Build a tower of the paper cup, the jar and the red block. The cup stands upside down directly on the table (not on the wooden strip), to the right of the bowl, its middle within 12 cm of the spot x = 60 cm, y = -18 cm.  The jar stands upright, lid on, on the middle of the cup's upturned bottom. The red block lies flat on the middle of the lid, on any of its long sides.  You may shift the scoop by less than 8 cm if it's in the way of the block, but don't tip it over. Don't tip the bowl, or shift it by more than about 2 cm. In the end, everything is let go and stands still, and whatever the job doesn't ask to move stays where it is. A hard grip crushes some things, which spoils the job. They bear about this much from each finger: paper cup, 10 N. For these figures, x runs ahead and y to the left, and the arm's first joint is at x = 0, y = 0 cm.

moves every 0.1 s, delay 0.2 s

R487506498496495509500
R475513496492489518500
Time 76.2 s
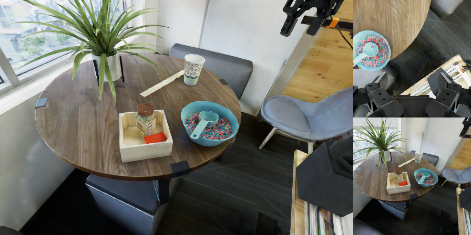C541 R576524360501600501593499538085

R454524492487479533500
R442530490486473541500
R434534488486469548500
R435535487487468549500
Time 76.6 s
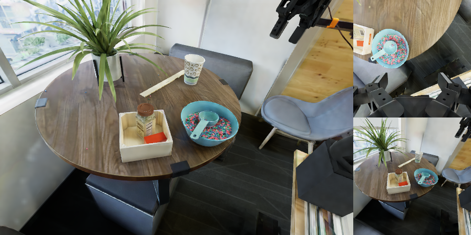C541 R562531358469594485577534554085

R441535489489472551500
R445534492490477553500
R456532502493489554500
R463531509494497553500
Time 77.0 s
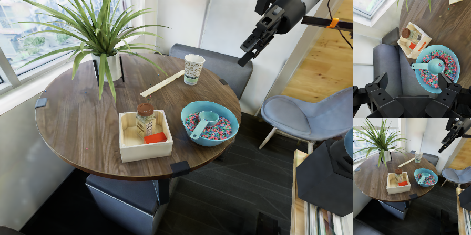C541 R542541355434562458526571565085

R478532523499511547500
R485532532503520542500
R495526533504523530500
R498520530506521516500
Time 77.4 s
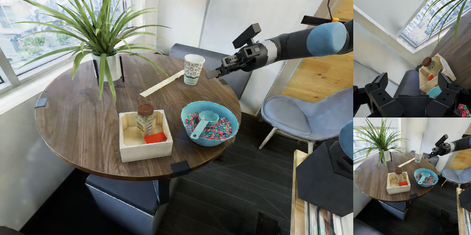C541 R529552359411509456477574563085

R501512517504514504500
R503519528507522507500
R507526545514532505500
R511536564520544503500
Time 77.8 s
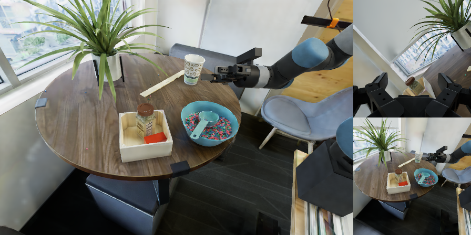C541 R528559369403491479479565573085

R516535567524544490500
R518537567524543484500
R520535565525539475500
R520535563525537471500
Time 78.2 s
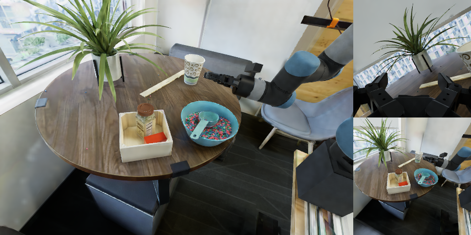C541 R533571394405494532527540588085

R514529549519528474500
R508525535513520481500
R502515515505508491500
R501508505502503496500
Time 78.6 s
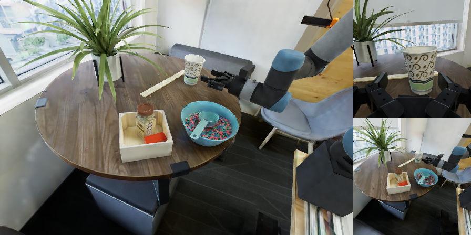C541 R539582413425507565566504575085

R500503498
R500502499
R501502498
R501502498
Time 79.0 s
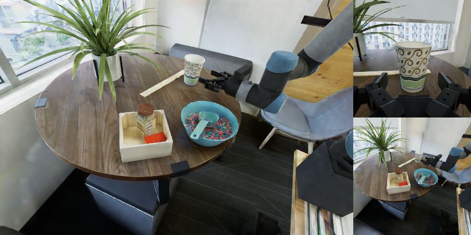C541 R539583415427508567568500574085

R501501499
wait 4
R491504508
R482508517
R471513527
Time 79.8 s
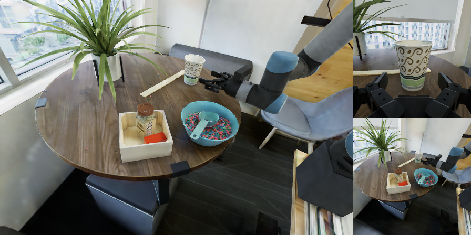C541 R539584414427509567568500574085

R467515531
R470513528
R476509522
R488505511
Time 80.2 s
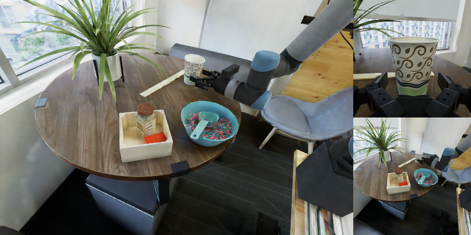C541 R529588424427509567568500574085

R494503504
R500502499
hold
hold
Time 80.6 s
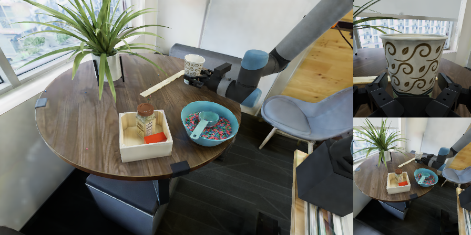C541 R525589428427509567568500574085

hold
R500501500500500500483
R500501500500500500483
R500500500500500500484
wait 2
